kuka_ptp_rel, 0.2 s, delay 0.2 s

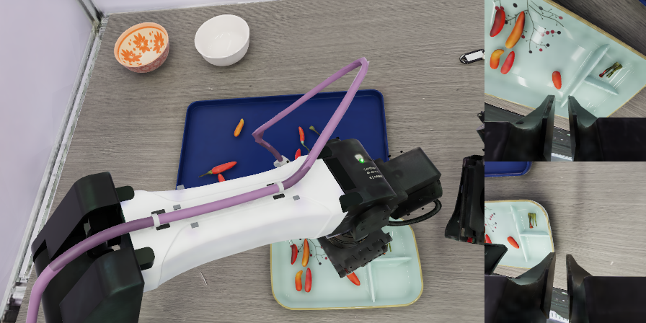R joints 32 70 48 -42 -1 36, 207 -143 103, 36 26 -90, -1 -96 -28, 12. L joints -60 111 83 -63 -10 -94, 172 -8 59, 14 9 -99, 55 -84 0, 16. Camera 0 0 704, 44 22 -87, 10 -97 -20

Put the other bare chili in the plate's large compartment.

R: GRIP(12.1)
L: PTP_REL {A1 4.73, A2 0.14, A3 -0.14, A4 1.53, A5 0.43, A6 9.12}
L: GRIP(29.0)
